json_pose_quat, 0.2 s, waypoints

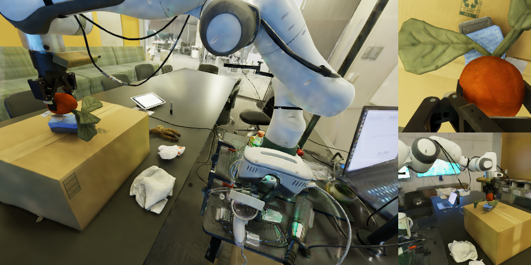R 755 211 361, 2 1 -100, -25 97 1, 65. Camera 198 564 625, 17 -84 -52, -95 -28 15
{"arm": {"position": [0.755, 0.211, 0.361], "rotation": [0.013, -0.124, 0.992, 0.004], "gripper": 0.065}}

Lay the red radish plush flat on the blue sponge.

{"arm": {"position": [0.756, 0.213, 0.353], "rotation": [0.016, -0.123, 0.992, 0.003], "gripper": 0.025}}
